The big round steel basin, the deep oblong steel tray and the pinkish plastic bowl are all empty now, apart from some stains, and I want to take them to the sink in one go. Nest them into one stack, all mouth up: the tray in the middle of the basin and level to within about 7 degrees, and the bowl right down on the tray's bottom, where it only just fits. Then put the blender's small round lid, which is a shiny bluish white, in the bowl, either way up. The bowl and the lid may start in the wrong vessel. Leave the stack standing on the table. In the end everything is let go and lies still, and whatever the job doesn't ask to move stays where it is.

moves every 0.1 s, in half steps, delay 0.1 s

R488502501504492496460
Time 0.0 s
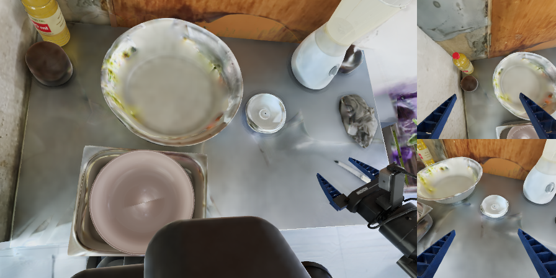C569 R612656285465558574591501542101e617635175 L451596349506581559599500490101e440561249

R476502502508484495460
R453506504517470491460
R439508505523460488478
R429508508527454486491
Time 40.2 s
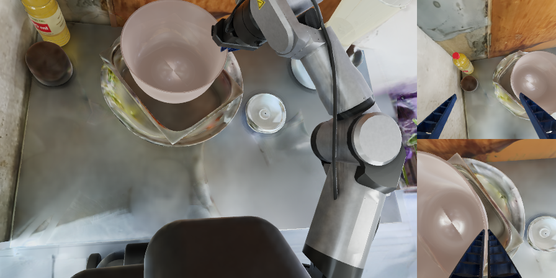C569 R541656359486595528599513508004e581599285 L451596349506581559599500490101e440561249

hold
hold
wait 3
R500520500
R500540500
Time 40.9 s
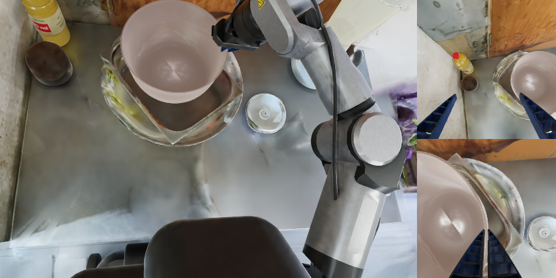C569 R541656359485595528599513508004e581599285 L451596349506581559599500490101e440561249

R504568496
R504584496
R504584494500500498496
R504576494
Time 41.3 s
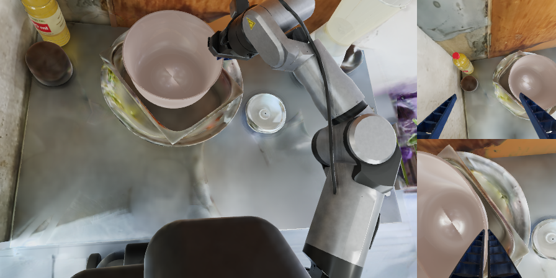C569 R541669360485595529599513507004e584604285 L451596349506581559599500490101e440561249

R504556494
R502540496
R500530498
R498530498
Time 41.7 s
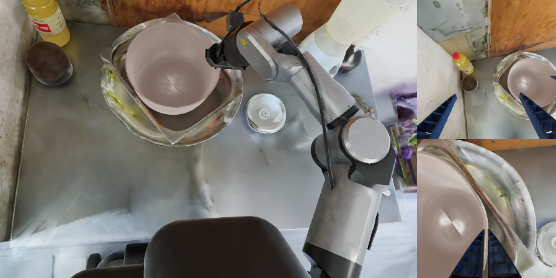C569 R542679360486595529599513507004e586609285 L451596349506581559599500490101e440561249

R498530496
R498530496
R498518496
R498508496
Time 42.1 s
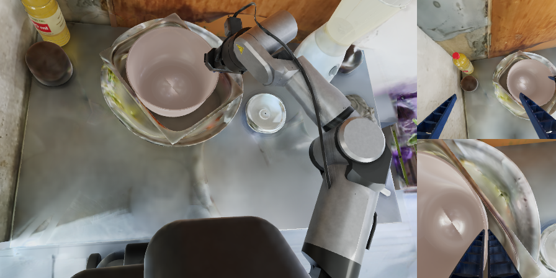C569 R542684359486595529599513507004e586611285 L451596349506581559599500490101e440561249

R496504498500500500514
R496504498500500500514
R498504498500498500510
R500504498
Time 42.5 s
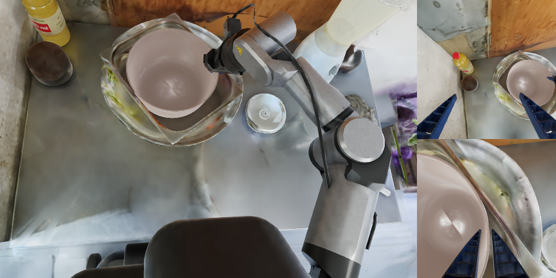C569 R542684359486595529599513507016e586611285 L451596349506581559599500490101e440561249

hold
hold
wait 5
R503478494
R507458487
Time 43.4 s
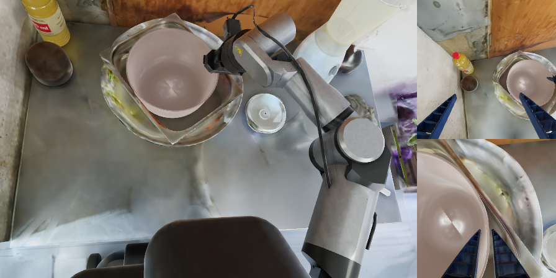C569 R542684359486595529599513508017e587611285 L451596349506581559599500490101e440561249

R514424477
R521404468
R548412454502494500517
R576434438502488498517
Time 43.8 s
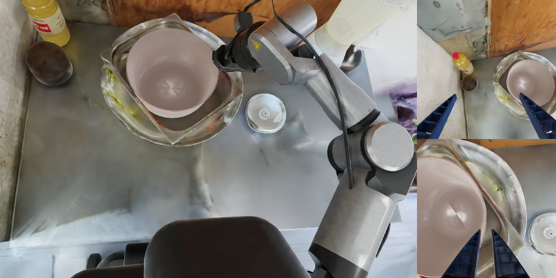C569 R548667352485595529599513510025e597603279 L451596349506581559599500490101e440561249

R600468432500486498508
R604490433500484498500
R610504431500486498500
R608502429500486498500
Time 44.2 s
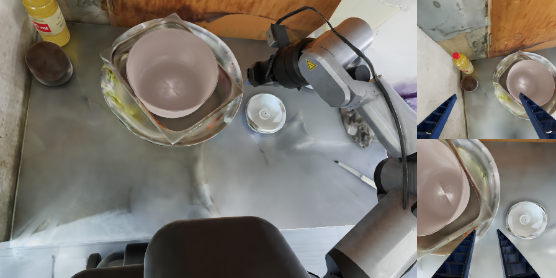C569 R566663339483595528597511520033e613599267 L451596349506581559599500490101e440561249

R604526437500486498500
R595548446500486500500
R552590476496494500500
R511618507
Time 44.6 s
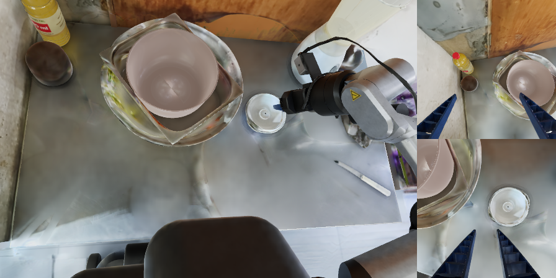C569 R585670329481594527595510531033e625599253 L451596349506581559599500490101e440561249

R486622519
R484610521
R485582517e487550529
R491558509e492542519
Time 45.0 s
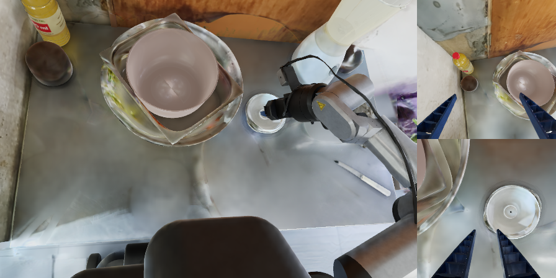C569 R584692333481595527595510531033e623607258 L451596349506581559599500490101e440561249

R494530503
R498510500
hold
hold
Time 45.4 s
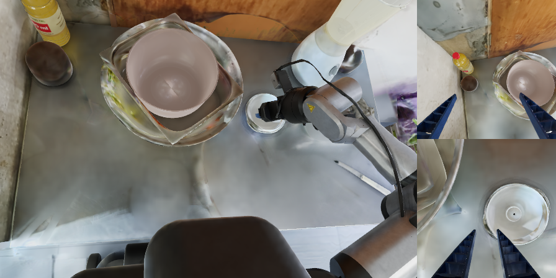C569 R583697334481595526595510531033e622612260 L451596349506581559599500490101e440561249

R496518506
R493536511
R491558511
R489570515
R489558511
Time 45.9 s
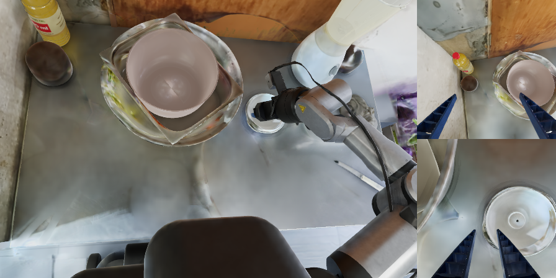C569 R581707337481595526595510531033e620616264 L451596349506581559599500490101e440561249

R493542507
R495532508
R496530504
R498518502500498500466
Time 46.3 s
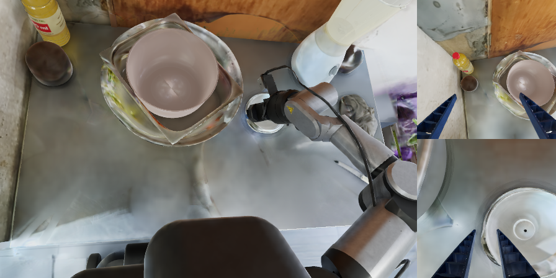C569 R579714339481595526595511530033e617621266 L451596349506581559599500490101e440561249

R500508500500498500466
R500502498500500500481
R500502498
hold
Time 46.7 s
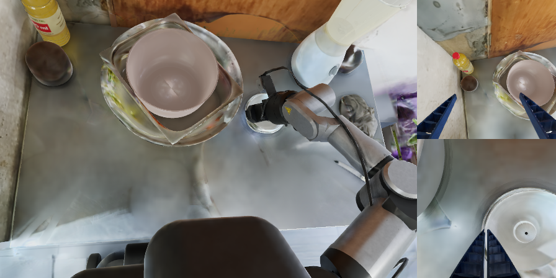C569 R579715339481595526594510531003e617621267 L451596349506581559599500490101e440561249

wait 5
R500480498
R500458498
R497418506
R495390510
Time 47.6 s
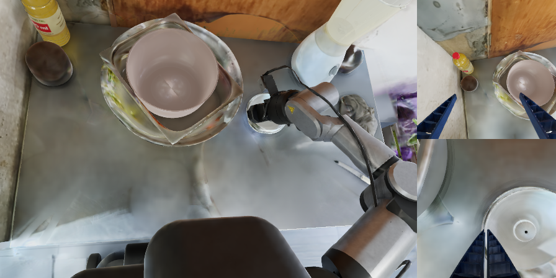C569 R580710337481595525594511531003e618619266 L451596349506581559599500490101e440561249

R495372514
R497370512
R495368512e505466492
R495370510e500470496
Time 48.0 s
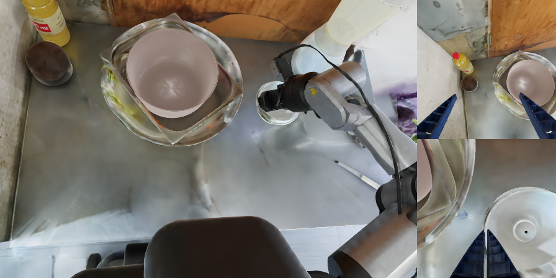C569 R580683338482595524595510531003e619609264 L451596349506581559599500490101e440561249

R479394512
R469416513
R475452508
R489478507
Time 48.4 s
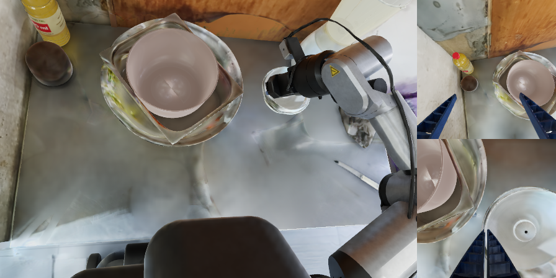C569 R576667339481595526594510531003e618605264 L451596349506581559599500490101e440561249

R498494504
R498494504
R498494504
R498494502
R498496502
hold
